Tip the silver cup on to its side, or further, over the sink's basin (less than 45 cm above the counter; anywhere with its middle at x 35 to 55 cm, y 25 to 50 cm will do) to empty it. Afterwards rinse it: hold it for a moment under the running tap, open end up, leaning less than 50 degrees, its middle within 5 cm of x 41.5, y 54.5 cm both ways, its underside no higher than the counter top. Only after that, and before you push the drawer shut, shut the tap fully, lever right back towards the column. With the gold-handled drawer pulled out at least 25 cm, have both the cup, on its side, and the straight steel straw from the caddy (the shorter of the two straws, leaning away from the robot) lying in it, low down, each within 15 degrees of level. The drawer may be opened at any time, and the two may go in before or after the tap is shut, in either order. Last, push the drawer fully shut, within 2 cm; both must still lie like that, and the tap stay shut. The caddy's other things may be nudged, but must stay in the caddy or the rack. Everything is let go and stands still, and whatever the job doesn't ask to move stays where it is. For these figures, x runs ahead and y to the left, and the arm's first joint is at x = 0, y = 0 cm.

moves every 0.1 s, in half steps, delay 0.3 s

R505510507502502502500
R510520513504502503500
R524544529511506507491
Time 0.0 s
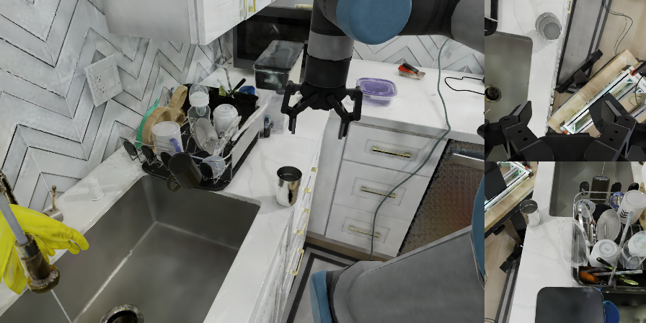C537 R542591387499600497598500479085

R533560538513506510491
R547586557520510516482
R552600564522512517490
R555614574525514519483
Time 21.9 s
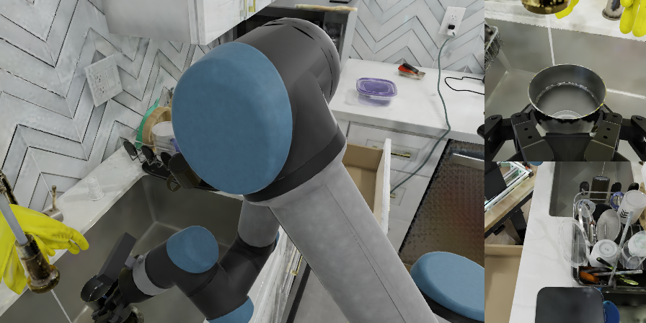C537 R435662343428569510514501599061

R512442631500510500490
R490444634500510500490
R449446627500508500490
R428452618502506498490
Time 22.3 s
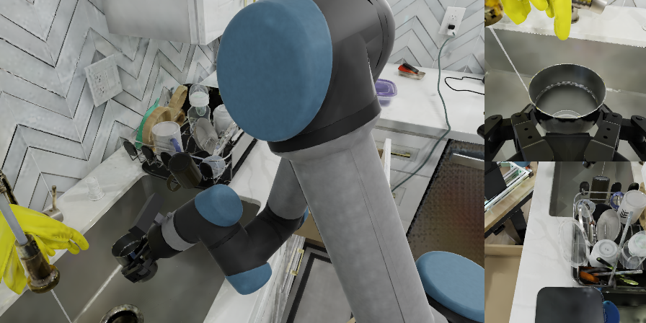C537 R444654364430570515521500598061

R402456605
R395462598500504498490
R388464590
R390466588500504498490
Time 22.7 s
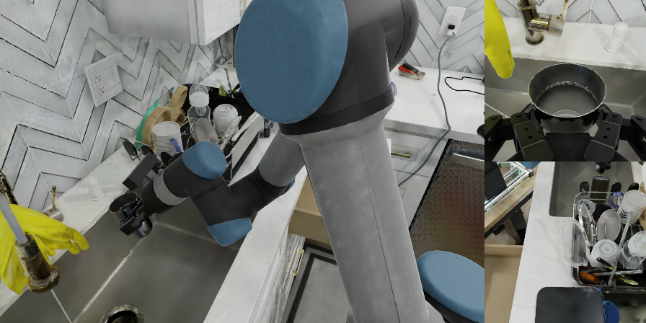C537 R435645387432571518526500597061

R394474575
R395482567
R405492548500502500490
R414496537
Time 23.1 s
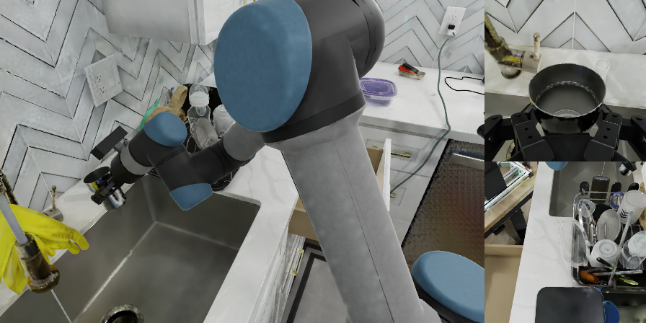C537 R416639403433572519528500596061

R436500520
R453500514
R477498507
R488496503
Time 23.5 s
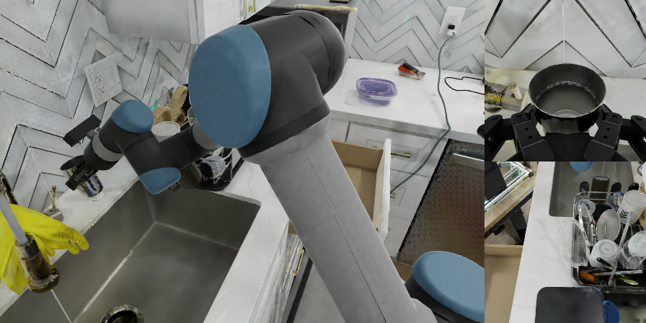C537 R399638412434572520529500596061

R496496500
R496496500
R498496500
hold
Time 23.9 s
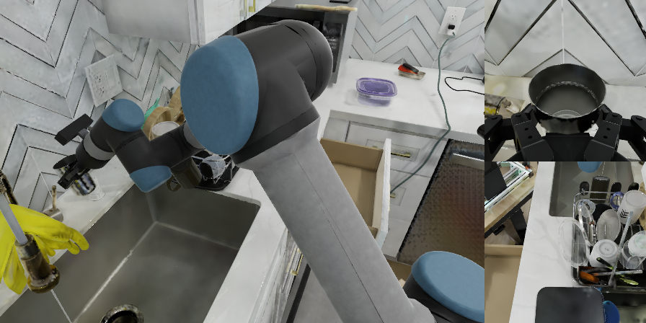C537 R395638413434572520529500596061

hold
R497498492
R494496487
R492496481
R493496479
R493494477
R493494475
R493494477
R495496478
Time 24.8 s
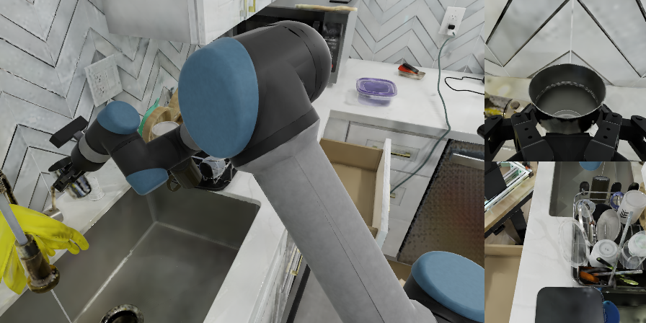C537 R393638410434572520529500596061

R496496484
R498496486
R499494488
R497494488
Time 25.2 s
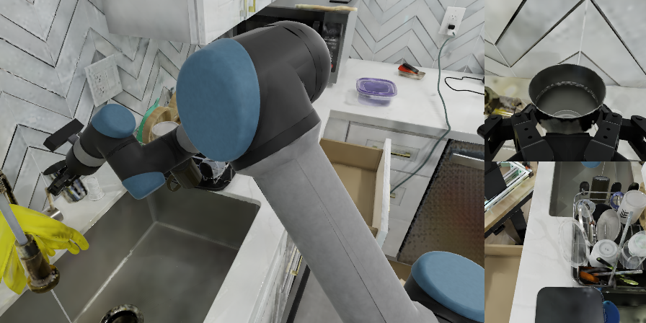C537 R392638407434572520529500596061

R497494490
R497496492
R499496492
R497496492
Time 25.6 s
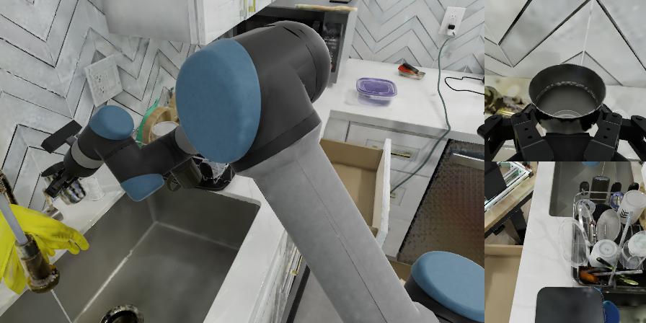C537 R392638405434572520529500596061

R497496492
R497496492
R497496492
R497496492
R497496492
R497496492
R497496492
R497496492
R497496492
R508494499
R519494508
R546488500
R567484490
R599474468
R614470458
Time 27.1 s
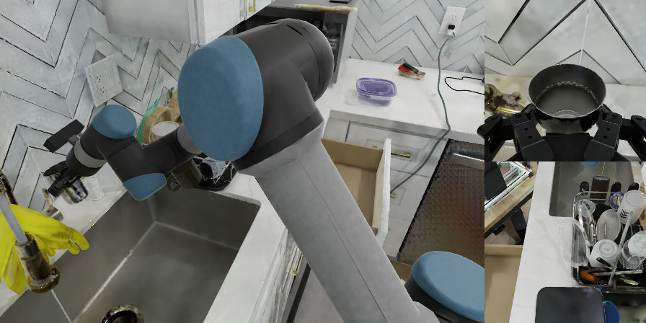C537 R394638406434572520529500596061

R633468451
R639470453500500498490
R650474457499500494490
R653478463499502492490
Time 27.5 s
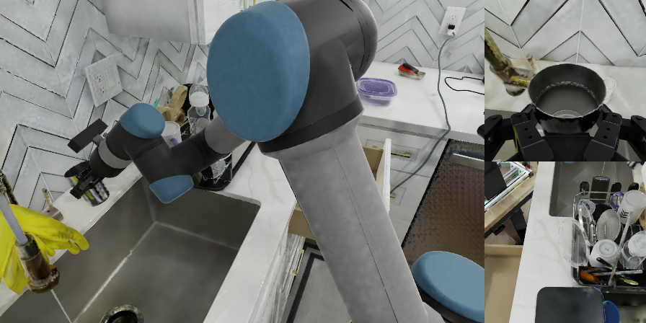C537 R412634399434572520529500596061

R662484470497502488490
R666488476496502486490
R669490479494502485490
R669492479496504484490
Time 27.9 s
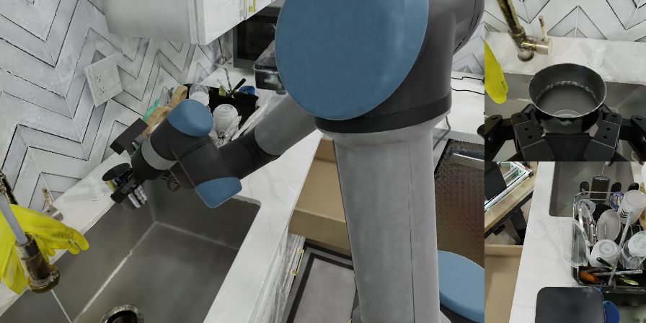C537 R439630391437575519529500596061

R670496487494504483490
R671500495494502483490
R671506513494502481490
R668510526494502481490
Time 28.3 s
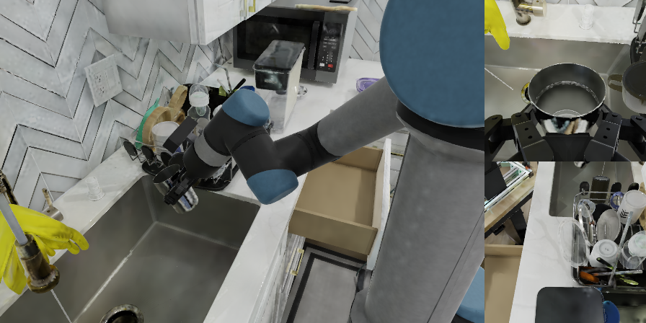C537 R469629387445582517530500595061

R663518546493504479490
R658522559493504479490
R649530578493502479490
R640530592491502479490
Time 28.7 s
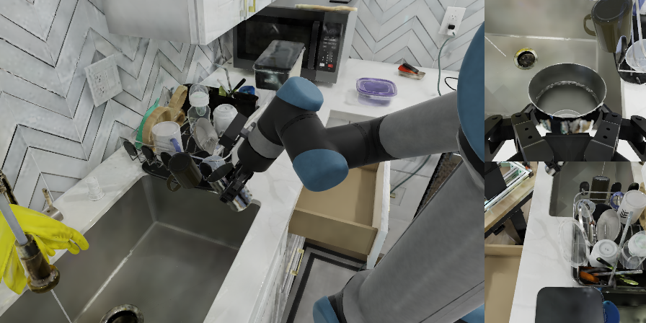C537 R500630390456588514532500595061

R630534607491502479490
R625536612491502477490
R621540616493502479490
R621538616493502479490
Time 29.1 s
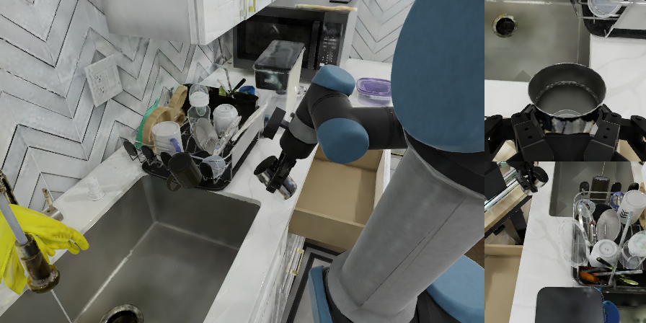C537 R527635404468594510533501594061

R621538616493502479490
R621538616491502479490
R621540616491502479490
R621540616491502479490
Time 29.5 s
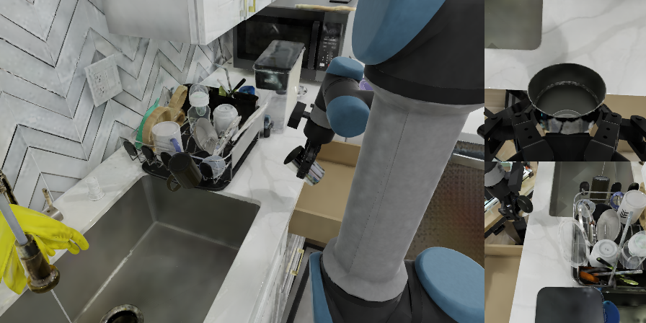C537 R549642426482598506534500594061

R621538614491502479490
R621538614491504479490
R621540614491504479490
R621540614491502479490
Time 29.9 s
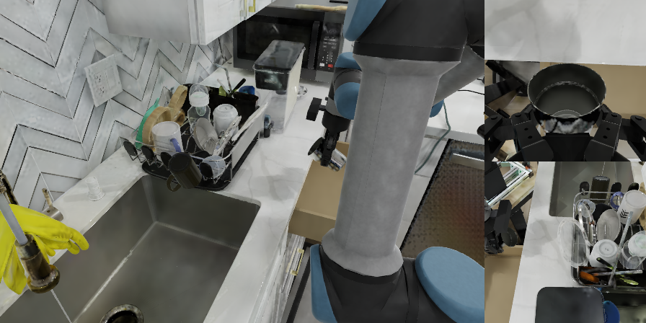C537 R571649447495600501535500594061

R618550608491502479490
R613558603491502479490
R597580587491502479490
R586594576491500479490
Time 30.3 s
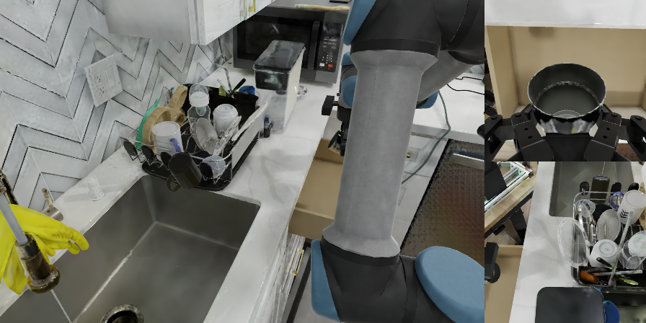C537 R592656469509600496536500593061

R567612556492500481490
R556618546494500481490
R542622533494502483490
R536620528494502483490
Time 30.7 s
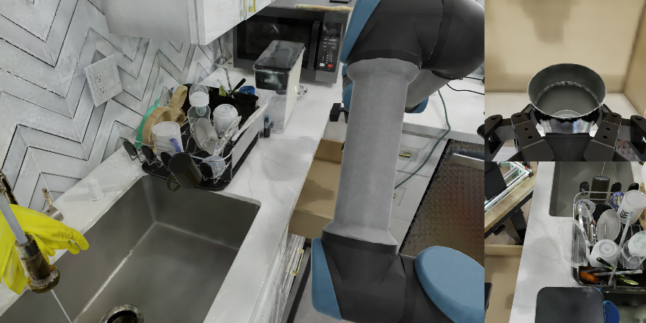C537 R609670485522597491537500593061

R531616522494502487490
R529612521494500487490
R522590513497500490490
R515572508497500494490
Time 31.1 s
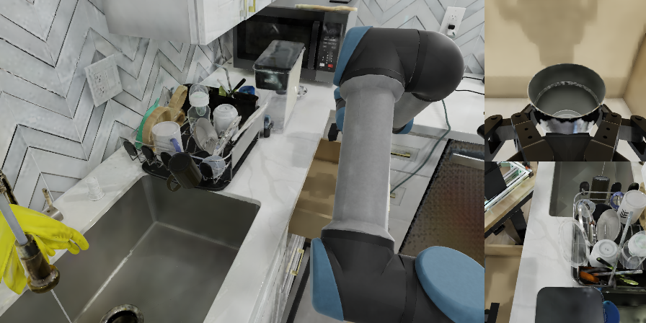C537 R616692491533594487537500593061

R508546501
R508536499
R506518497
R506510499
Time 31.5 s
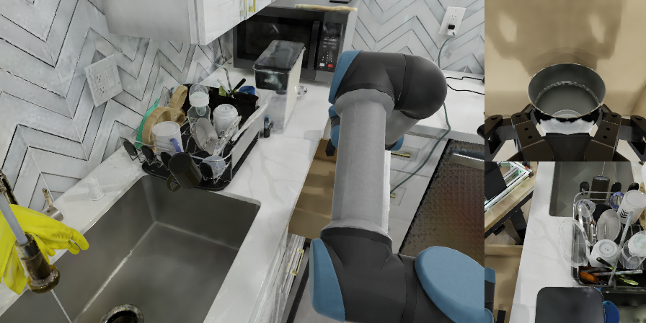C537 R619707494537592485537500593061

R506502499
R506502499
R506504497
R506504497
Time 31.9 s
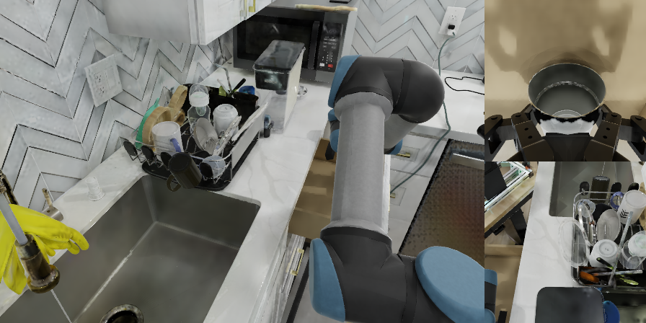C537 R620711494537592485537500593061

R504502500
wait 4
R500500498500500500524
R500498498500500500524
R500496500500500500524
R500494500500500500517
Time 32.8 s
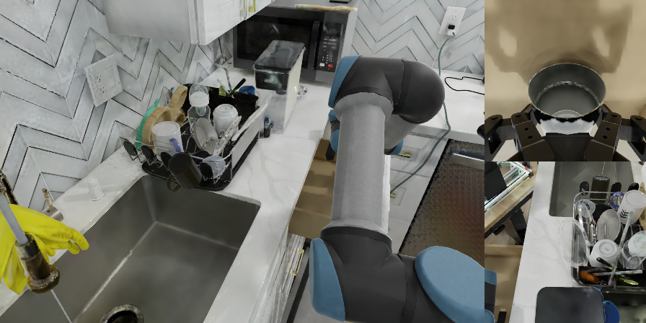C537 R620711494538591485537500593061

R498480500500500500505
R498468498
R493434495
R489410491
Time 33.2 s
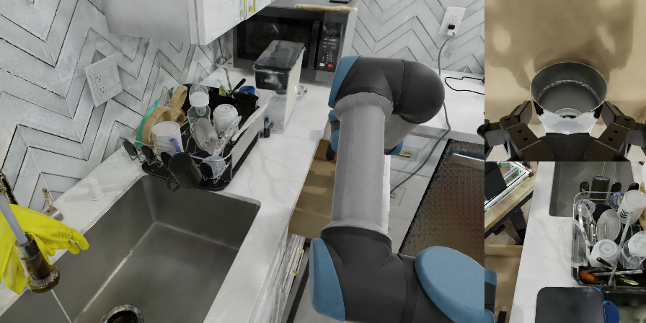C537 R620711494537591485537500593085

R476374485505500507495
R463360478508500515495
R446346468512500529486
R437344463515500536490
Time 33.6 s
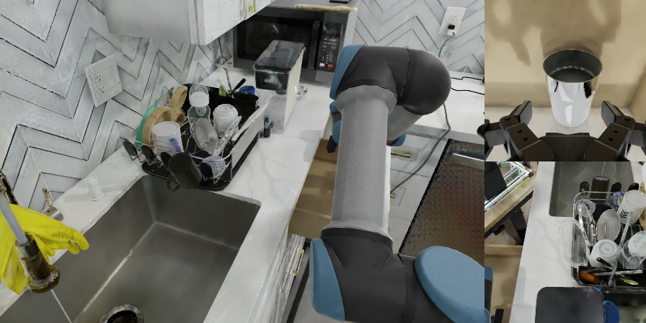C537 R619699492537592485537500593084

R429342460518500544482
R425344463518500544490
R411350469516500544481
R402354476514500545491
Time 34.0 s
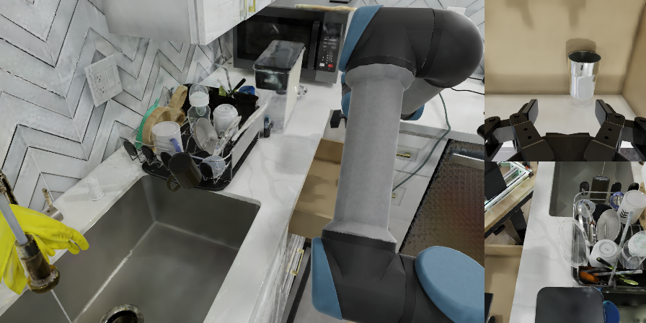C537 R610672487520598492537500593070

R385364486511502543484
R378370495509502543492
R366384504507502541486
R363388513505502542494
